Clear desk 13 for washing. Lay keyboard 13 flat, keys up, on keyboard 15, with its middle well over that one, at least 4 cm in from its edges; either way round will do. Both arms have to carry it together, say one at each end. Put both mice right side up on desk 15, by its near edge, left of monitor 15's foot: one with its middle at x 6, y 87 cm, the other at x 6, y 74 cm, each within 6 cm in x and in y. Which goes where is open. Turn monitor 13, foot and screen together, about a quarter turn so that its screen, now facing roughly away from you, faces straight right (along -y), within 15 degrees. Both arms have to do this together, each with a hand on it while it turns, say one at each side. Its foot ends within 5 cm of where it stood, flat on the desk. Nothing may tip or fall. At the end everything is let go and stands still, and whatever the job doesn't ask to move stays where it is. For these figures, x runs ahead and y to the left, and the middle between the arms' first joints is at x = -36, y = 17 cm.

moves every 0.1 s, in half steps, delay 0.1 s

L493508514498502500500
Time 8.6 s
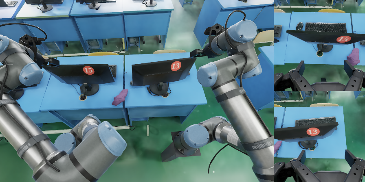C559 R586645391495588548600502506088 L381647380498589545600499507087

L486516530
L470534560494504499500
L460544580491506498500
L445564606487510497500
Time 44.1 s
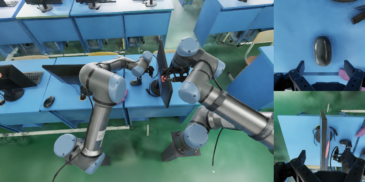C559 R551669377503596527400505494087 L497757433475597504499504400088

L498514498
L500504498
hold
L500504498
L500504498
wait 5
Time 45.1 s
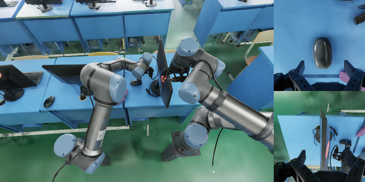C559 R551669377503596527400505494087 L497759433474597504500504400088

L498510498500498500500
L496522499500496500500
L494536499
L490540500502496500500
L490540500
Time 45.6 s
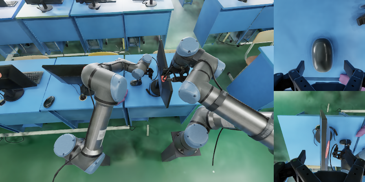C559 R551669377503596527400505494087 L496764432474597503501504400088

L490536500
L492528502
L492520502
L494508501500500500460
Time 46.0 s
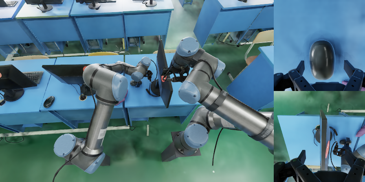C559 R551669377503596527400505494087 L495770432475597504502504400088

L496502501500498500460
L498498500500498500460
L500498502500500500460
L500498502500500500460
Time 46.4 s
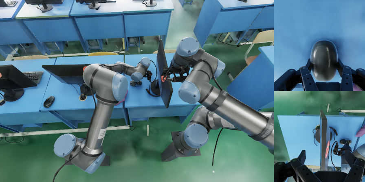C559 R551669377503596527400505494087 L494771432474597503503504400058

L500496502500500500460
L500498502500500500460
hold
hold
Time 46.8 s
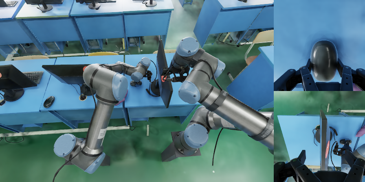C559 R551669377503596527400505494087 L494770432474597503503504400058

hold
hold
L504482499
L508466498
L499442478503500505490
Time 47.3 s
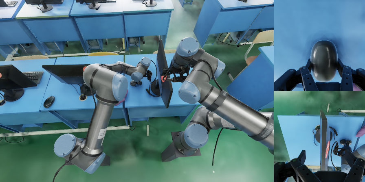C559 R551669377503596527400505494087 L494769432474597503503504400058

L493432457506500509490
L463430422512500516490
L443434406514500517490
L413448398514500516490
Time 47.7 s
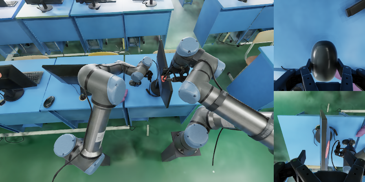C559 R551669377503596527400505494087 L491758423468594508502509400058

L398456407510498510490
L382472415507498505490
L375480424506498501490
L368490430504498499490
